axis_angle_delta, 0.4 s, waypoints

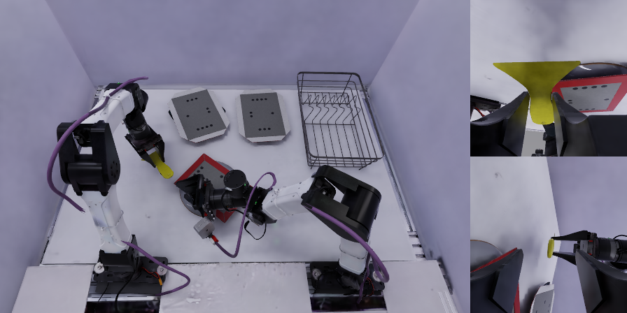R 196 164 117, -5 97 -22, 14 22 96, 60. L 320 274 87, -15 -12 -98, 65 -76 -1, 26. Camera -129 14 855, 52 1 -85, 3 -100 1

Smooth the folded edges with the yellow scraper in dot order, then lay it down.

right position: 0.0 0.0 0.0; gripper: 6.0
left position: -3.6 -4.3 1.4; rotation: -0.22 0.13 0.97 14.3; gripper: 0.0
